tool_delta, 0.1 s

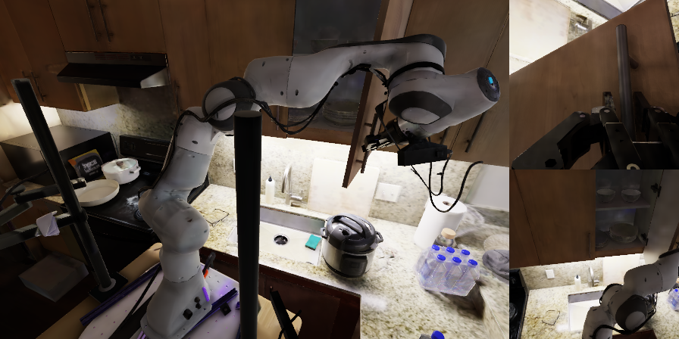R 366 302 707, -19 67 72, -97 0 -26, 25. Camera 1182, 0 48 88, 100 0 0

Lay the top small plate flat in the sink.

R505511450499499503499
